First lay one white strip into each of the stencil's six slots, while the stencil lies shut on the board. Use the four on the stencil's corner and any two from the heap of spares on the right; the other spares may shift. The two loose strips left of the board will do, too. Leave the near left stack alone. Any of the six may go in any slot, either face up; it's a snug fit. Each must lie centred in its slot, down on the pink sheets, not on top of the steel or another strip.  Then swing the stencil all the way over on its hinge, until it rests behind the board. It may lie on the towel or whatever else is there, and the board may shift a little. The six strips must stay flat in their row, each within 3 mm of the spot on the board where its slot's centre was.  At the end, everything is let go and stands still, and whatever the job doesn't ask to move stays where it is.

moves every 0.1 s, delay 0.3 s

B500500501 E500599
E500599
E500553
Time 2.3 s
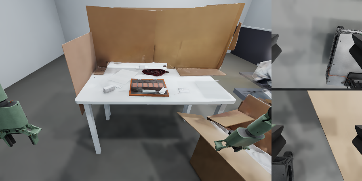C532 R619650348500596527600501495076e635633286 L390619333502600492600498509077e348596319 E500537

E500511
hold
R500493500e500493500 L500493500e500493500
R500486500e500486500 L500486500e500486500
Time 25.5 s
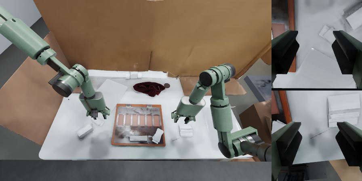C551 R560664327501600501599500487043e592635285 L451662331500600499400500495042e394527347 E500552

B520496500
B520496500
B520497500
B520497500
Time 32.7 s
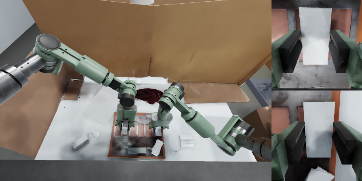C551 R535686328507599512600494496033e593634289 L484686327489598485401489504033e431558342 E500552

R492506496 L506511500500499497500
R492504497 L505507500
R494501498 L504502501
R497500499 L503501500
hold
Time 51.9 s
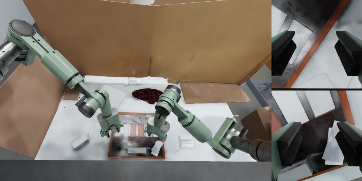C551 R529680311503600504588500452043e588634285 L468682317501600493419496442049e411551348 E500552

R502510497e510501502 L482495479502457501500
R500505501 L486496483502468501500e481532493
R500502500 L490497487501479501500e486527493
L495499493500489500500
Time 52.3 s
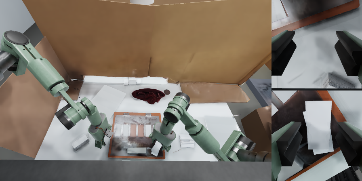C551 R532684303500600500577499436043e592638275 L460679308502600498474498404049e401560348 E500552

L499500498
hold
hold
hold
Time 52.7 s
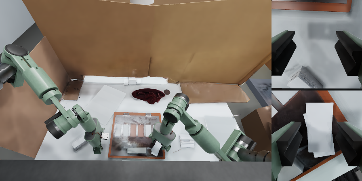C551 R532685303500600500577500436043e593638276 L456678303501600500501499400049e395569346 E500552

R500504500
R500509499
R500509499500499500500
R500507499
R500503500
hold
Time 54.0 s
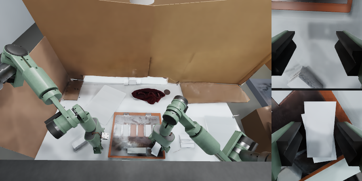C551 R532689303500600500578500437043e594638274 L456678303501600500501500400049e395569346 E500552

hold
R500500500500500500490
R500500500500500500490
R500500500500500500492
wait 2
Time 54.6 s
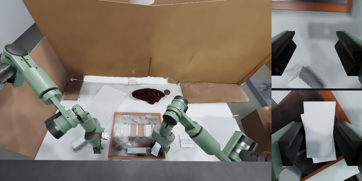C551 R532689303500600500578500437033e594638274 L456678303501600500501500400049e395569346 E500552

hold
R500488500
R500477500
R487482520503486498500
R473490539505472496500
R468495547506469496500
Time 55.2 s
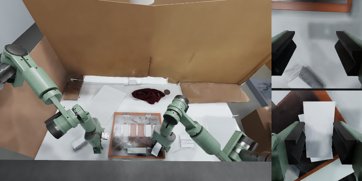C551 R533686303501600500578499437033e593637277 L456678303501600500501500400049e395569346 E500552

R466498549506468496500
R471502538505474496500
R474503530504480497500
R481506513502490498500
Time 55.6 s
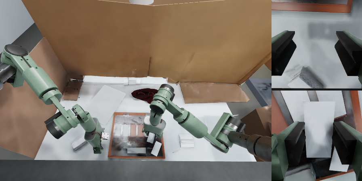C551 R523683318505600507596497472033e585631292 L456678303501600500501500400049e395569346 E500552

R489507501
R494504498e499497505
Re502497506
hold
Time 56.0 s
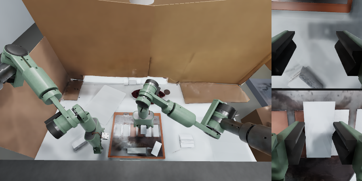C551 R513685329506599513600494496033e579625302 L456678303501600500501500400049e395569346 E500552

hold
hold
R497505500
R493509500501500500500
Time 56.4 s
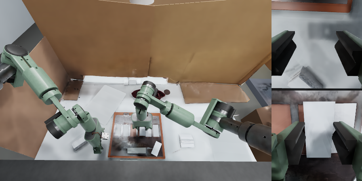C551 R511686327506599513600494496033e578624302 L456678303501600500501500400049e395569346 E500552

R494506499
R494502498
R497501499
Re501497505
Re501497506
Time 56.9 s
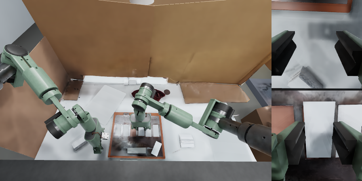C551 R510688328506599514600494496033e577624302 L456678303501600500501500400049e395569346 E500552

hold
hold
hold
R500499500500500500511
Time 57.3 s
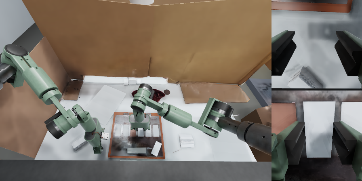C551 R509688327507599514600494496034e577624303 L456678303501600500501500400049e395569346 E500552

R500499500500500500511
R500498500500499500509
R500497500
R500498500
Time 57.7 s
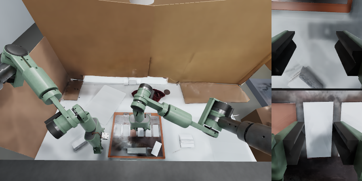C551 R509688327507599514600494496041e577623303 L456678303501600500501500400049e395569346 E500552

Re501496506
Re501496506
hold
hold
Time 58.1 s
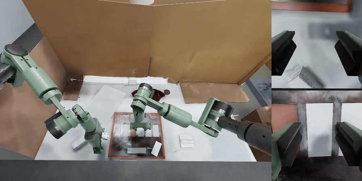C551 R509688327506599514600494496043e577623303 L456678303501600500501500400049e395569346 E500552

hold
hold
R504492496499503500500
R508483491499505501500
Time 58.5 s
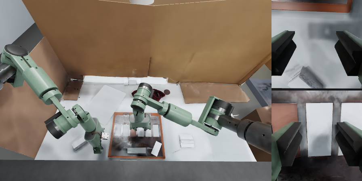C551 R509688327506599514600494497043e578623304 L456678303501600500501500400049e395569346 E500552

R522487474497513503500
R535493459494520504500
R540497454493521504500
R539496455494521504500
R530502466496516503500
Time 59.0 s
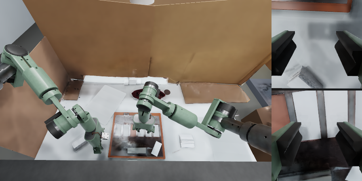C551 R517682317504600508597498478043e583627299 L456678303501600500501500400049e395569346 E500552

R521509475497511503500
R511512487498506501500
R503513496
R500507500
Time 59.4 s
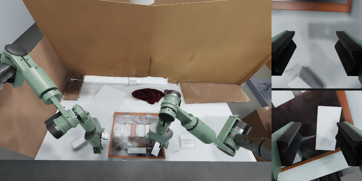C551 R529682303501600501590500456043e594634288 L456678303501600500501500400049e395569346 E500552

hold
hold
hold
R500504500
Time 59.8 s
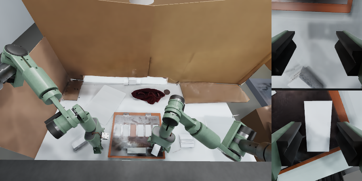C551 R531686301500600500588500453043e597636283 L456678303501600500501500400049e395569346 E500552

R500509500
R500509500
R500506500
R500503500
hold
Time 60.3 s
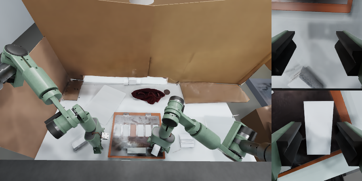C551 R531689301500600500588500452043e598636283 L456678303501600500501500400049e395569346 E500552

hold
hold
R500499500500499500490
R500500500500499500490
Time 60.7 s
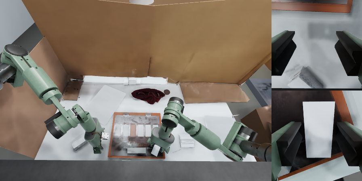C551 R531690301500600500588500452043e598636283 L456678303501600500501500400049e395569346 E500552

R500500500500500500492
R499499500
hold
hold
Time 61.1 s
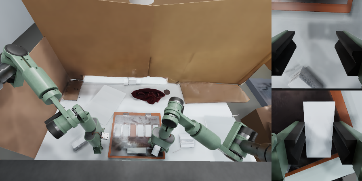C551 R531689301500600500588500453034e598636283 L456678303501600500501500400049e395569346 E500552

R500490500
R500479500
R486481514501493499500
R471487528503487498500
R463493536505484497500
R460497539505482497500
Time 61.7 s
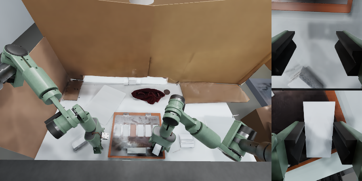C551 R531685302501600500589499455034e596635286 L456678303501600500501500400049e395569346 E500552

R460499540505483497500
R461499538505483497500
R467502528503487497500
R472504519502491498500
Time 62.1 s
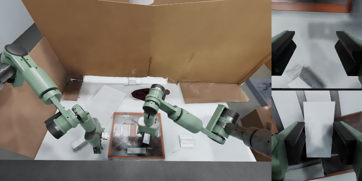C551 R516683317505600507597497478034e582627299 L456678303501600500501500400049e395569346 E500552

R480505508502495499500
R490507499
R494503498
hold
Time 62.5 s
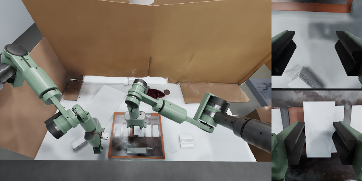C551 R501685329506599513600494496034e571619306 L456678303501600500501500400049e395569346 E500552

hold
hold
R496504498
R491508496501500501500
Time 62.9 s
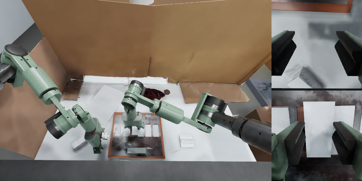C551 R500686328507599513600494496034e569619305 L456678303501600500501500400049e395569346 E500552

R492505497
R494502498
R497500499
hold
hold
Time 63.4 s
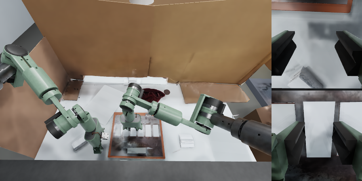C551 R498688327506599514600495496034e567619304 L456678303501600500501500400049e395569346 E500552

hold
R500500500500500500511
R500500500500500500511
R500498500500500500509
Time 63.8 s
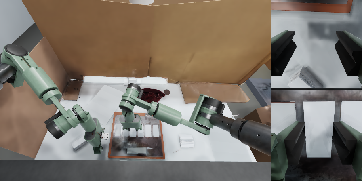C551 R498688327506599514600494496034e567619304 L456678303501600500501500400049e395569346 E500552

R500497500
R500498500
hold
hold
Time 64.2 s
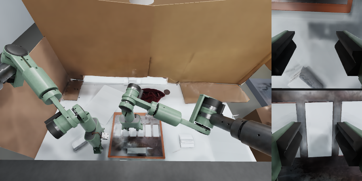C551 R497688327506599514600494496043e567619304 L456678303501600500501500400049e395569346 E500552

hold
R501489499500500501493
R502478499500501502493
R521481490500508517494 L511500498
R541488480501515532500 L522501496
R552493476501518536500 L539502494e538512495
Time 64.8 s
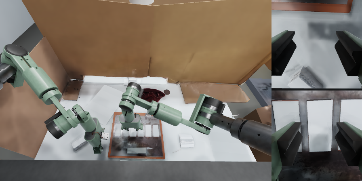C551 R497684326505599514600496496039e571621302 L456678303501600500501500400049e396569346 E500552

R557496475501518536500 L553502492e550513491
R558498475501519536500 L559501491
R559497473500519536500 L558501490
R559498473500518536500e616441386 L558502491
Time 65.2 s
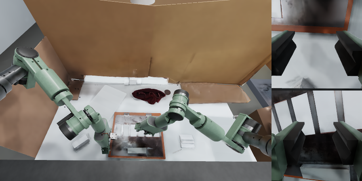C551 R515677318457588522584547473035e616632280 L472679302501600500502500400049e410571344 E500552

R557493472500519538500e601424424 L559502490
R554497478499518531500e579432474 L539508492
R547494487501516526500e559446510 L520514494
R532497493501510515500e532470514 L507509498
